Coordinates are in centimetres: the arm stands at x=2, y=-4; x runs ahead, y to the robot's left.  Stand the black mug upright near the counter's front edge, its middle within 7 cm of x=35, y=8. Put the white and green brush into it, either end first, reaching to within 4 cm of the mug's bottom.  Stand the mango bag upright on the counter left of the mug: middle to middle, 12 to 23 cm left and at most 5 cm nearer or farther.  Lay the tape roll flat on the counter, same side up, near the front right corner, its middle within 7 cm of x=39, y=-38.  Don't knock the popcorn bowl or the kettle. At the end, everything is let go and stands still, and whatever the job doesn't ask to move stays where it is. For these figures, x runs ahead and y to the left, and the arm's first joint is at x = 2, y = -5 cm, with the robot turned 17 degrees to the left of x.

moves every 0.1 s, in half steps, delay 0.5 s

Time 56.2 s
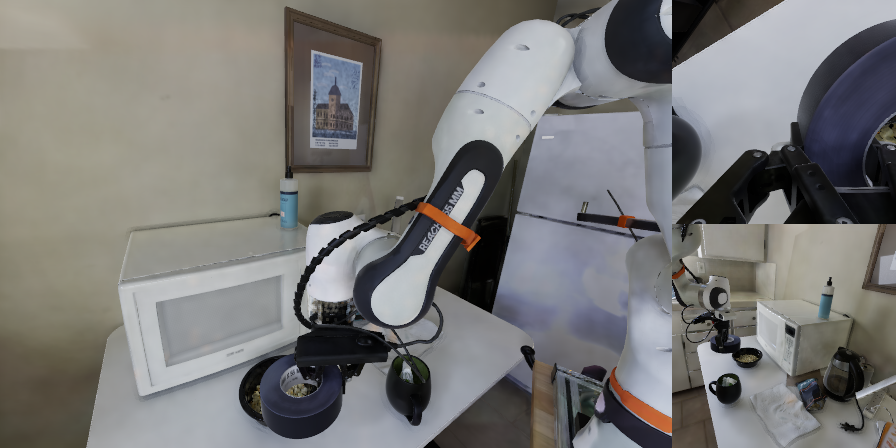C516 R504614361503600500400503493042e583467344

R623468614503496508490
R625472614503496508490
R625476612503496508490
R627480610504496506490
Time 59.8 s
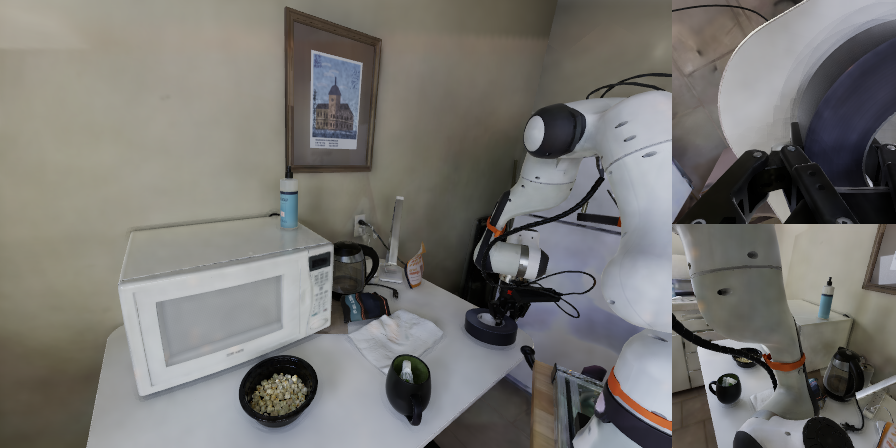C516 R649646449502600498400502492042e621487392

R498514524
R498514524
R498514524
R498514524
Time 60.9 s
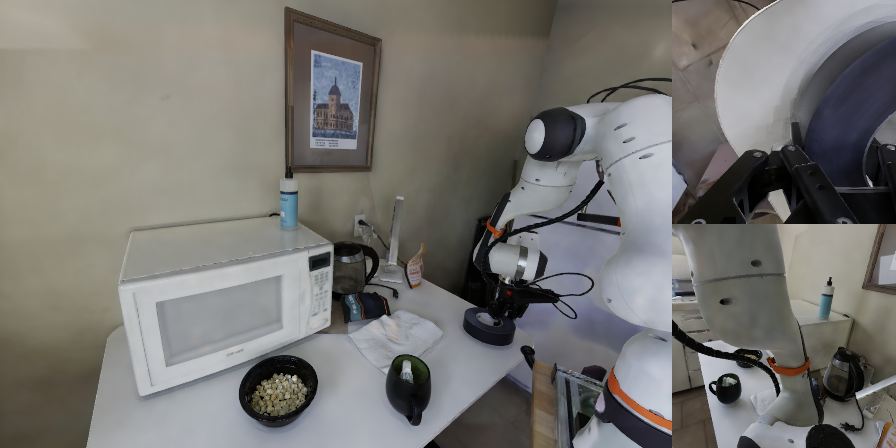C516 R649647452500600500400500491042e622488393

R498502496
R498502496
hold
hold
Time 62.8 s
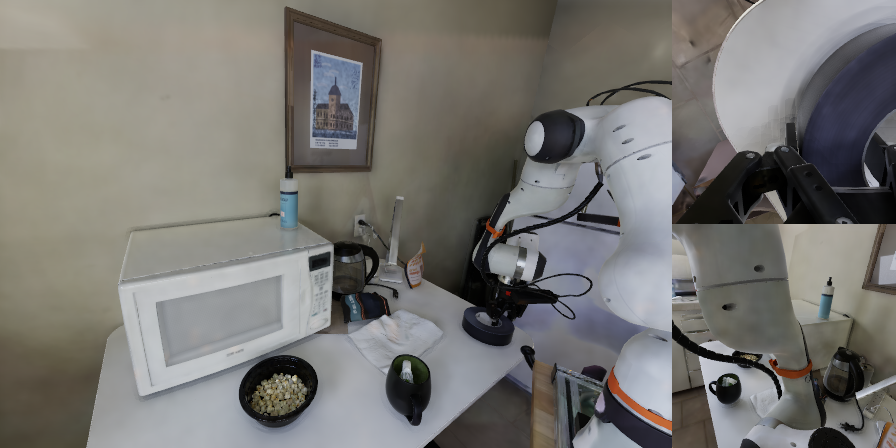C516 R648648453499600500400499490058e623489393

R491352507500506502500
R479330519502510504500
R457332543504514506500
R442344562504516506500
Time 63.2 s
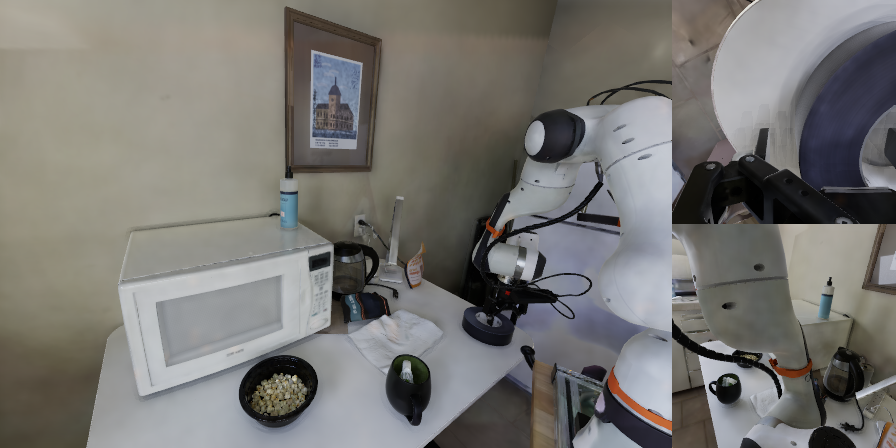C516 R649646454499600501400499490088e622487391

R432366584504518506500
R429384602504518504500
R430404618504518504500
R434416628504518502500
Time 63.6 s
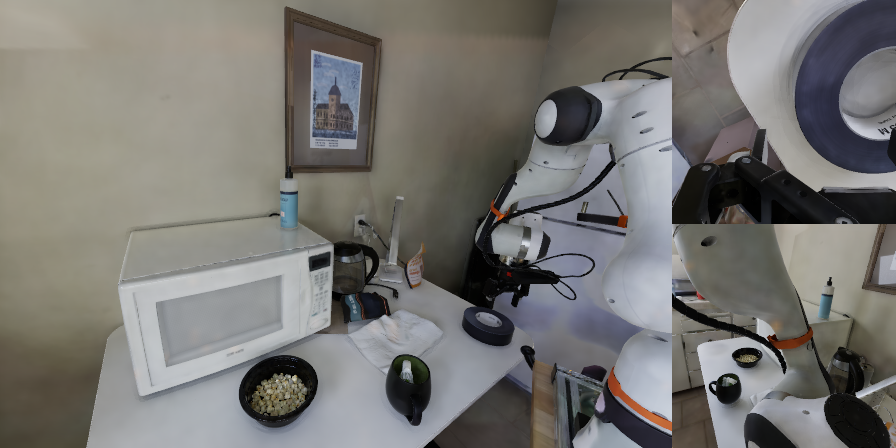C516 R647626460498600504400498493088e620478383

R433428636504518502500
R435438644504518502500
R432450652502518500500
R428458658502520500500
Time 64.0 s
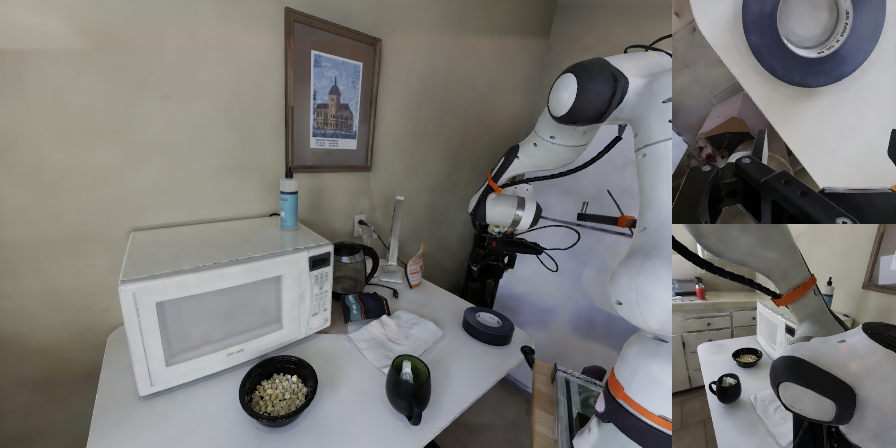C516 R634607474493599509400493501088e617472376

R425470662504520500500
R423478665504518502500
R430498658504518502500
R434514652504516502500
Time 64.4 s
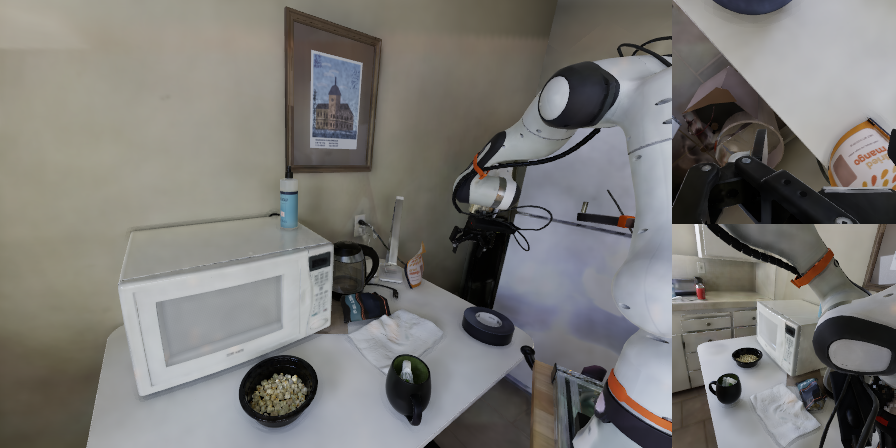C516 R622594493491598515401490509088e613475380

R450534629504514500500
R459546610502512500500
R473544578500510500500
R484536557500508500500
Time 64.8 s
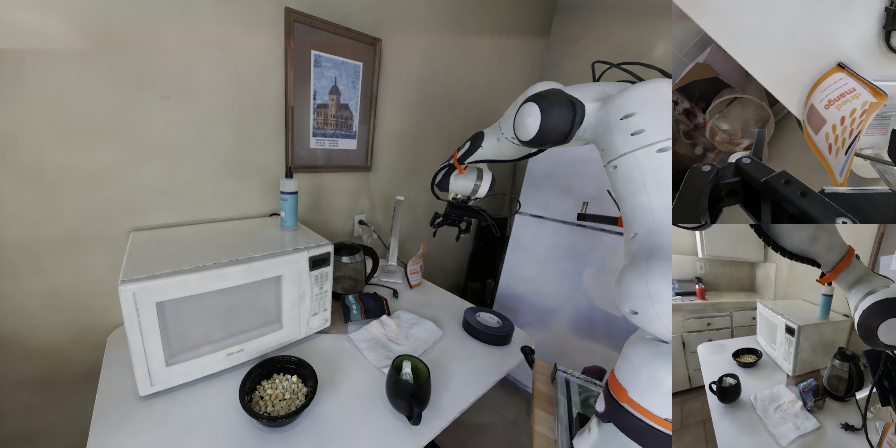C516 R609589514490598520402487517088e609485389

R496520538
R502506524
R507496516
R509494513
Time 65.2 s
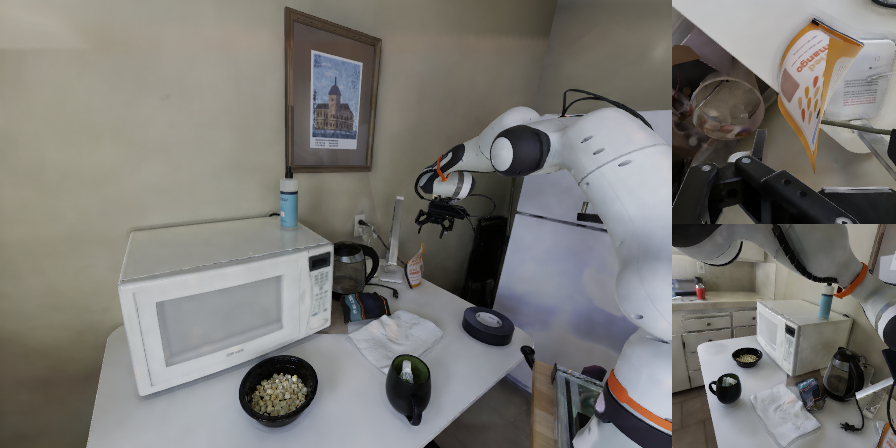C516 R601594529491597523403486521088e606498398

R509496509
R508498507
R508500507
R504500504
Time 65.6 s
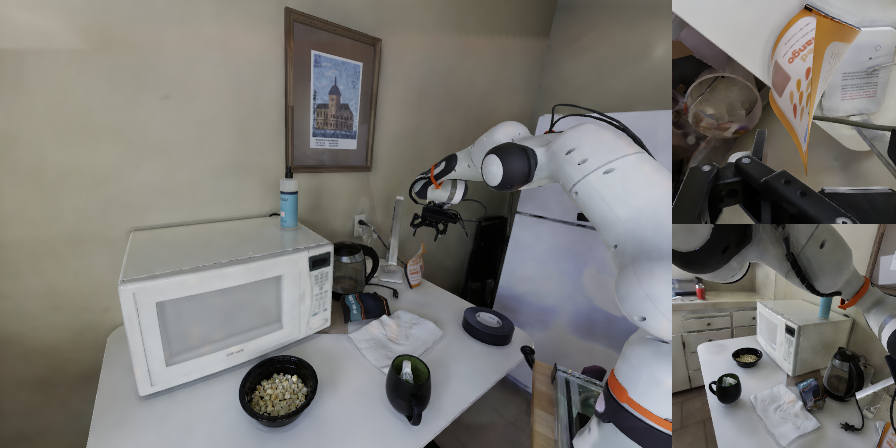C516 R600597533491597524404486522088e605504401

R502502504
hold
hold
hold
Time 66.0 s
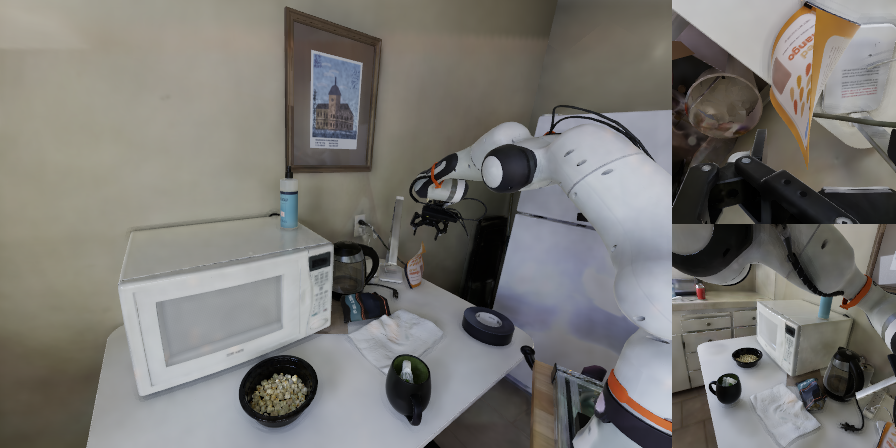C516 R600596534491597523404485524088e606505402

R502498498
R502498496
R502498496
R502498496
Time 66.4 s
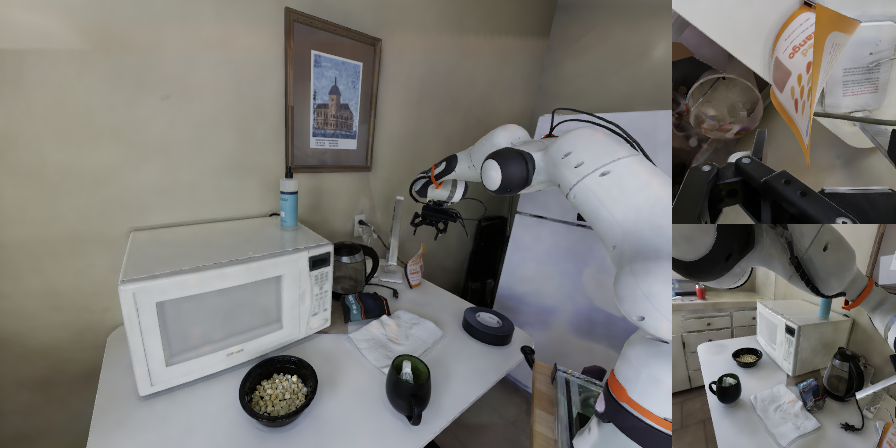C516 R600597534491597523404485524088e606506402

R502498496
R502498496
R502498496
R502498496
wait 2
R500498496
R500498496
R498498496
R496518500
R492536501
R488560505
R483578513
R483578519
R484572529
R486554533506500502500
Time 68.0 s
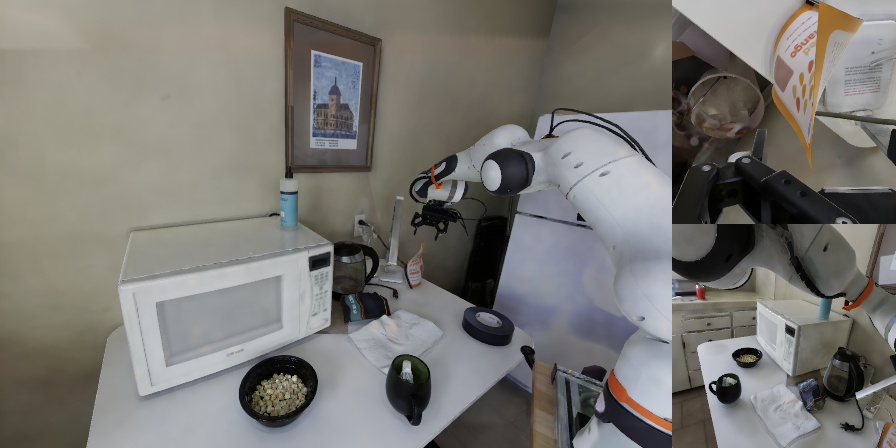C516 R601597534492597523404486524088e606507403

R486540535506500502500
R488526533508500503500
R490516531508502503500
R492512530508502505460
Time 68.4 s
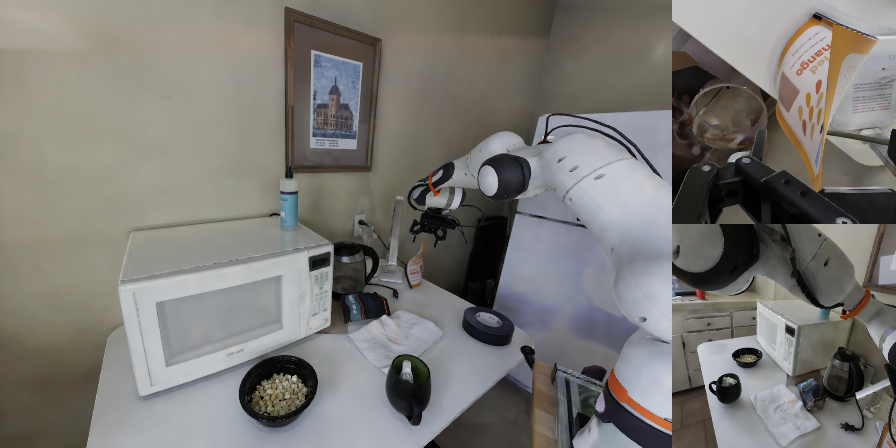C516 R600607532493598520404488524088e605510404

R492510528506502504460
R492510526506502504460
R492510526506502504460
R495510522506500504460
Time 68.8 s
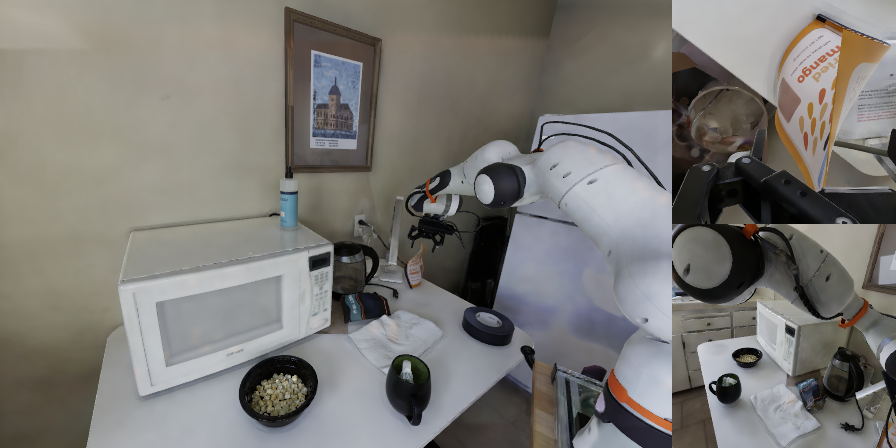C516 R599611533493598520403489523088e605514405

R495508516504500504460
R497504510502500502460
R498500504502500502463
R498500500500500502471
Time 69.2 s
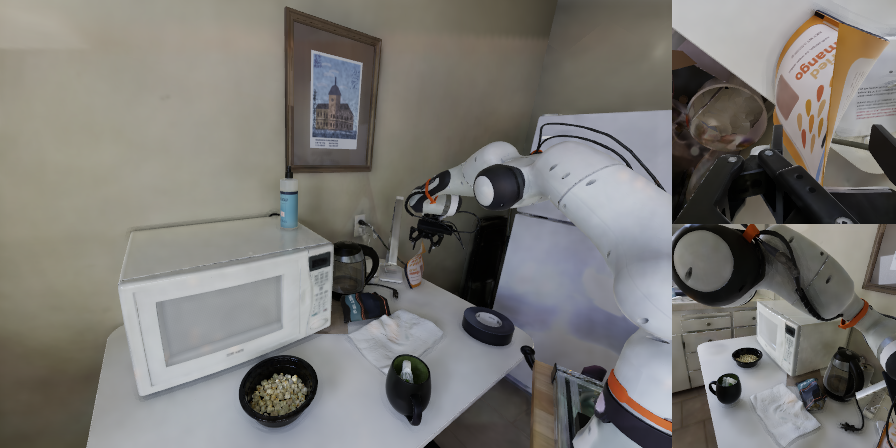C516 R599611535493598521404488524057e605516405

R496500498500500502472
R496502498500500500472
R496502496
R496502496
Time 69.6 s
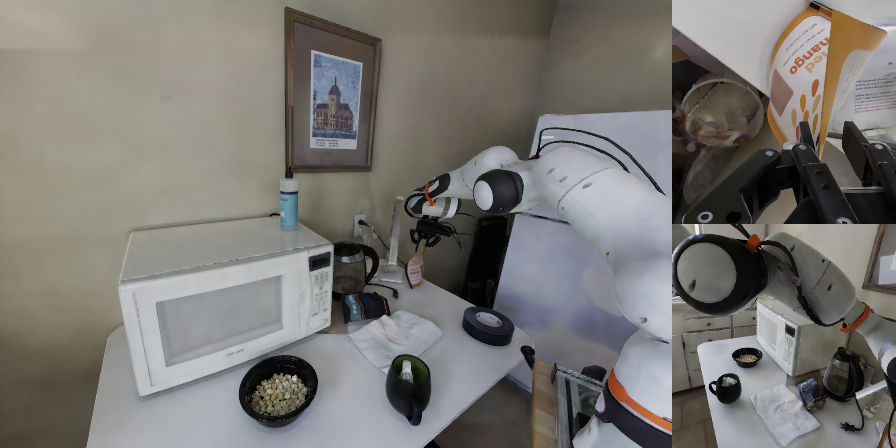C516 R599612537492597523404487524029e606518406

R498502496
R498502496
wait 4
R500502496
R500502496
R502502496
R502500496
R502500496
R502500496
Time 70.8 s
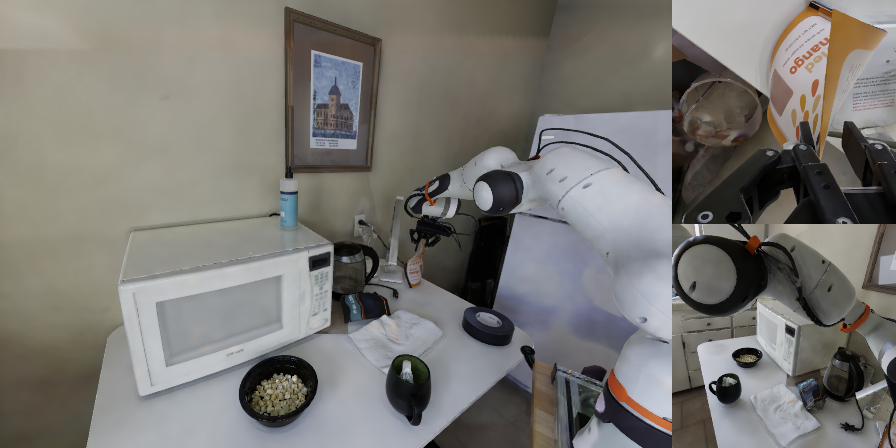C516 R598612537492597524404486524029e605517406

R502500496
R502484494
R502466494
R502428474498498500490
R501390456
R495370416500496500490
R490364377500494500490
R478386338498490500490
R468410312498490498490
R457434297496490498490
R449450292498488498490
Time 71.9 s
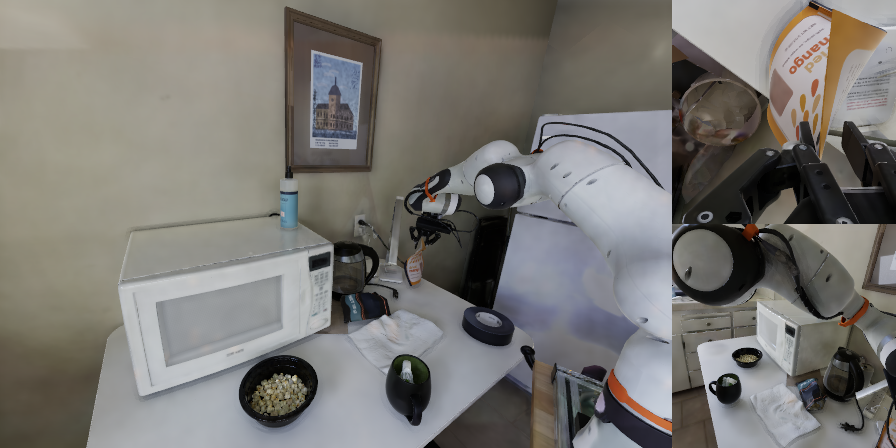C516 R597604534491597524404486524029e604509402

R439456300498490498490
R430456309500492498490
R421454323502494498490
R415454332504494498490
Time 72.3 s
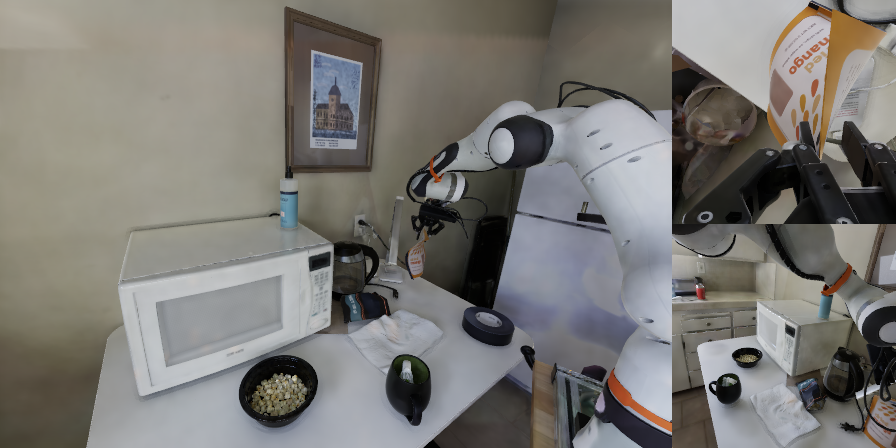C516 R591591515490597523403485522029e602487389

R410456342504494500490
R408458350504494500490
R405458358504494500490
R401458363506496500490
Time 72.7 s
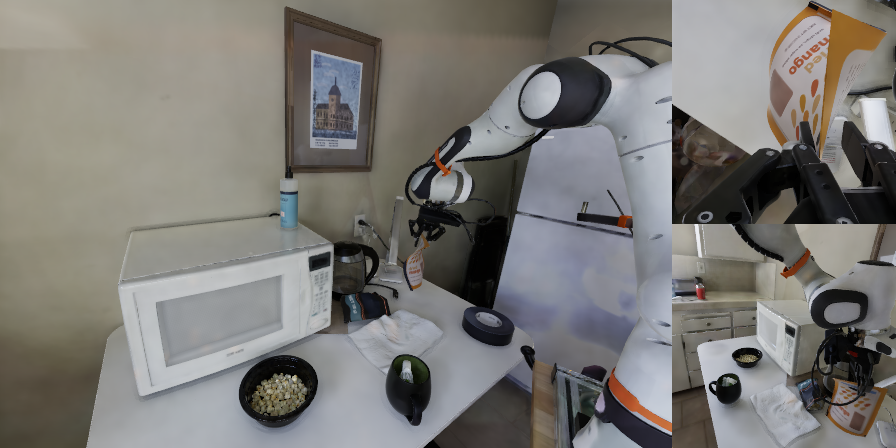C516 R578589487490597521402486517029e602472371

R396456367506496502490
R394456369506496502490
R394456373506496502490
R394456377506496502490
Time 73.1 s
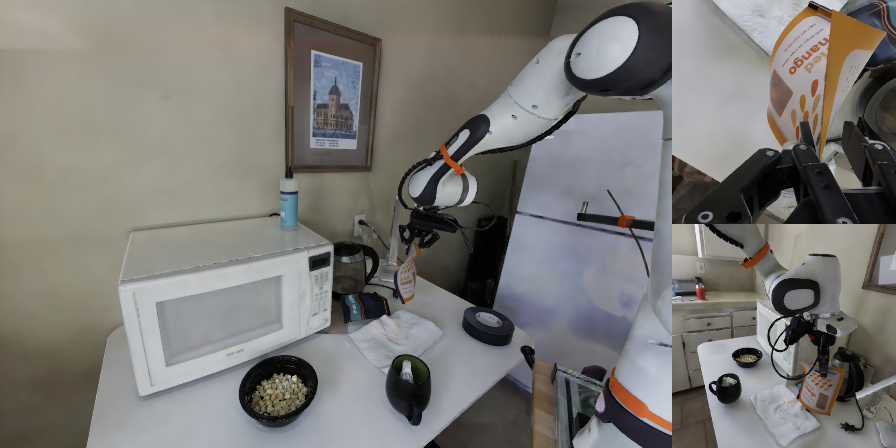C516 R563588463490598520402487513029e604464357

R394458377506496502490
R396460379506496500490
R400462377506496500490
R402464375506496500490
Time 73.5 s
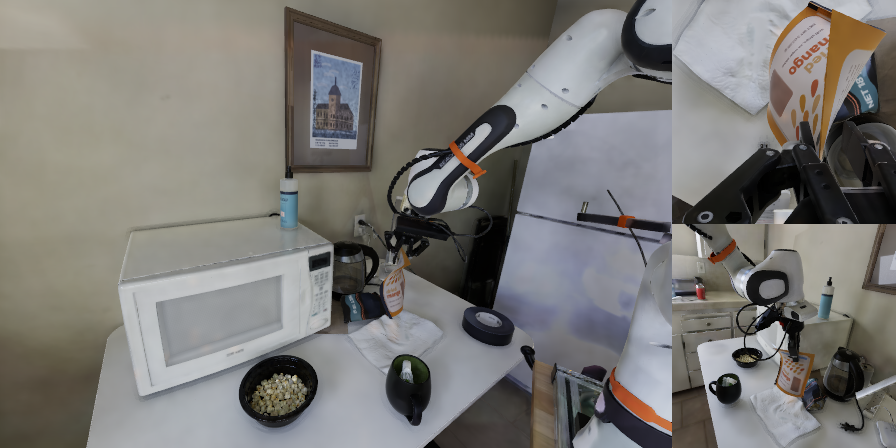C516 R546586441489598519401487510029e608460347

R410470370506496498490
R414474368506496498490
R427484363504496498490
R435490359504496498490
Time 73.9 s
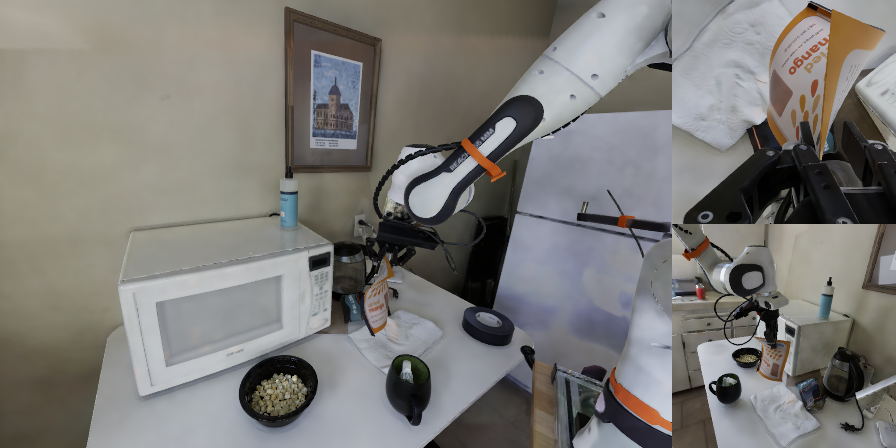C516 R529584419487597519401486507028e609458340

R451504359506498498490
R461516359506498498490
R474536370506498498490
R480552380506496500490
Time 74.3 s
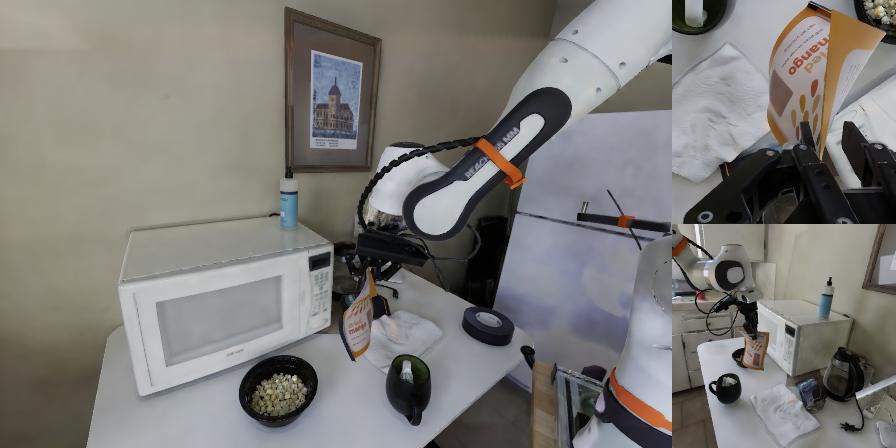C516 R514584396486597519401485503028e609458335

R482568413506496502490
R482578439
R478574467
R475564484
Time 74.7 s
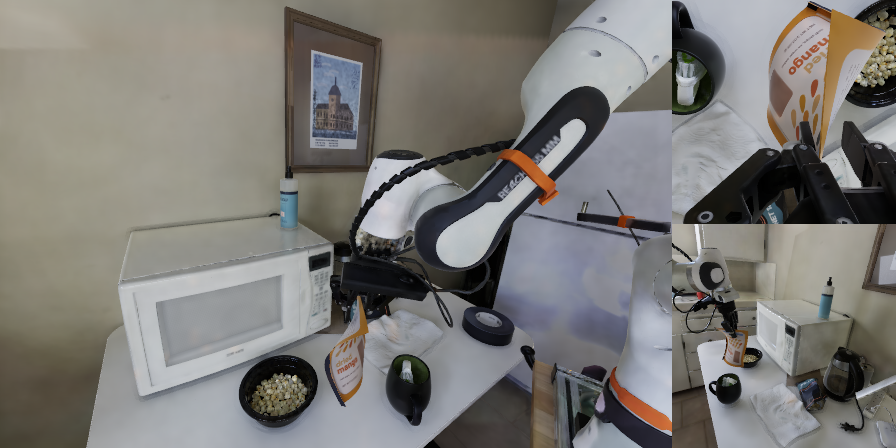C516 R509590371487597519401487501028e607458332

R470550500
R465536512
R461522521
R458514527504502506490
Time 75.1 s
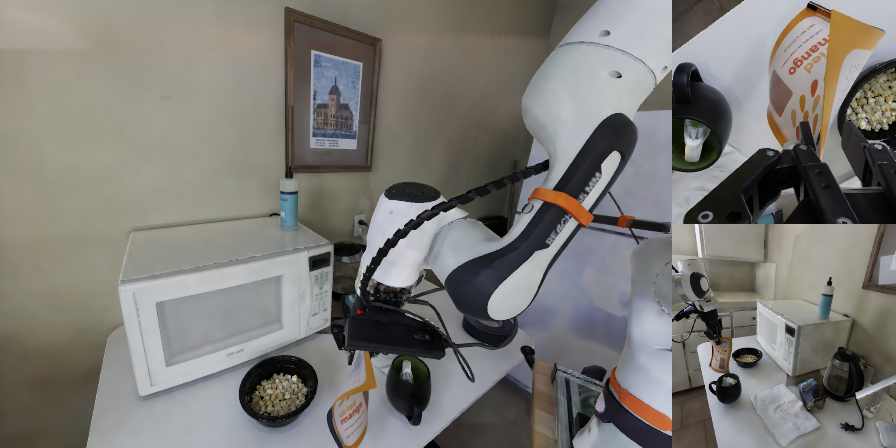C516 R511602357488597520401488498028e601459333

R458508527504500506490
R460502527504500506490
R462498526504502504490
R464496524
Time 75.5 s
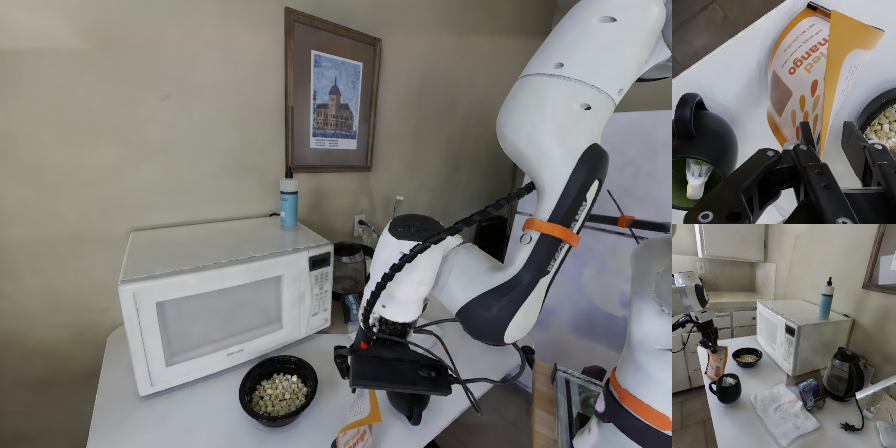C516 R512611353488597519401488498028e595461337

R464496524
R466496524
R467496522
R471496522
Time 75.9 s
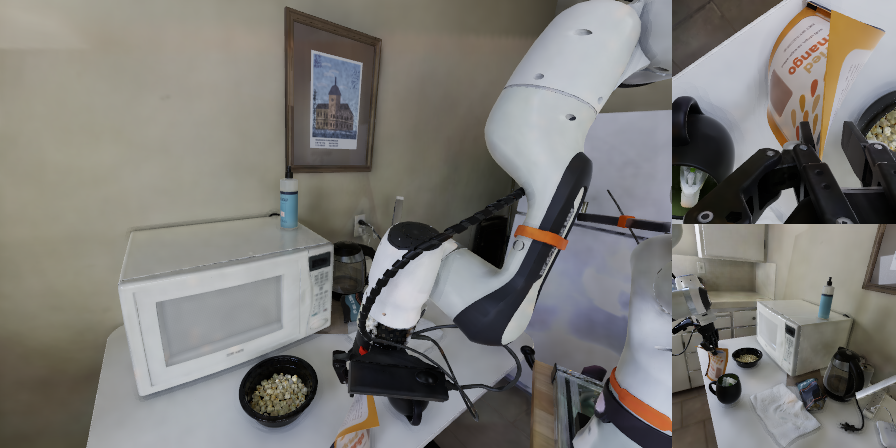C516 R512612354487597520401488498028e592462339

R479496517
R489496513
R500496506
R504496502
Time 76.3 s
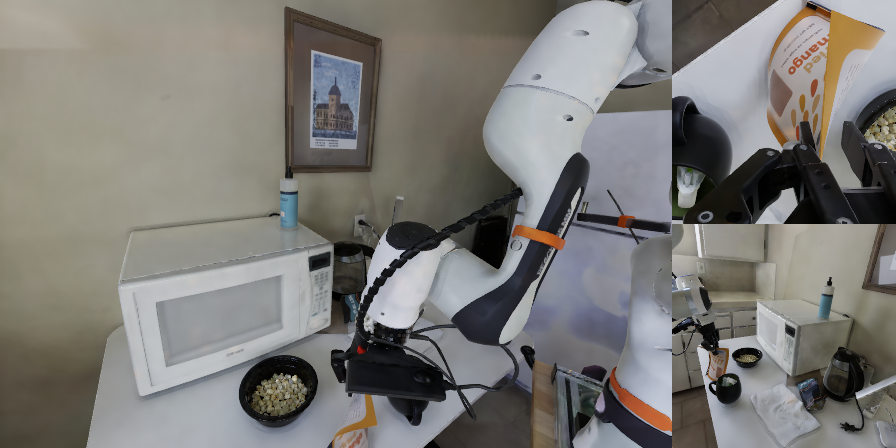C516 R510612354487597520401487498028e591463340

R506498498
R506498498
R506498498
R506498498
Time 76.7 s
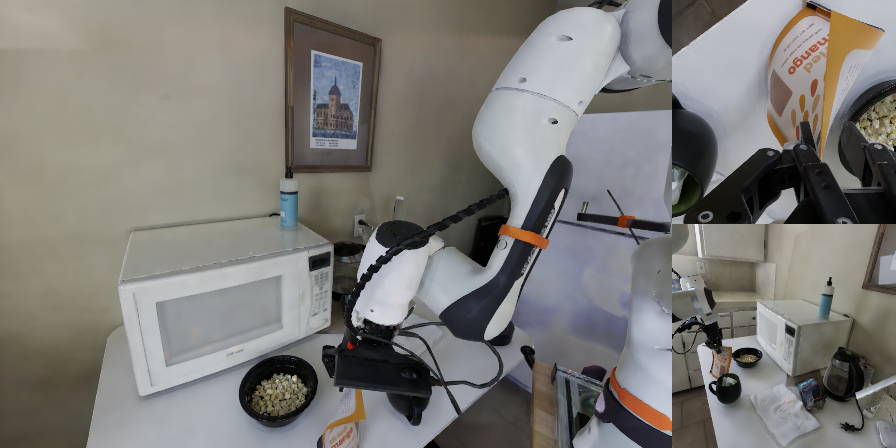C516 R506612357486597520401486499028e590463341

R506498498
R506498498
R506498498
R504498498
